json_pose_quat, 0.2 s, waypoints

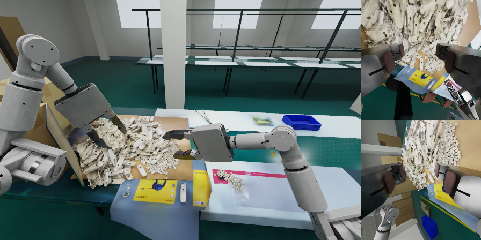R 582 41 163, 43 77 -47, -23 -40 -88, 101. L 629 332 174, 22 -20 -95, 57 -77 30, 101. Base. Camera 57 -1 662, 83 0 -55, 0 -100 0
{"right": {"position": [0.582, 0.041, 0.163], "rotation": [0.501, -0.828, 0.218, -0.126], "gripper": 0.101}, "left": {"position": [0.629, 0.332, 0.174], "rotation": [0.134, 0.937, 0.313, 0.073], "gripper": 0.101}, "base": [0.000, 0.000, 0.000]}

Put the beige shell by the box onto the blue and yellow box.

{"right": {"rotation": [0.500, -0.829, 0.218, -0.126]}, "left": {"position": [0.616, 0.308, 0.157], "rotation": [0.131, 0.939, 0.310, 0.069]}, "base": [0.000, 0.000, 0.004]}
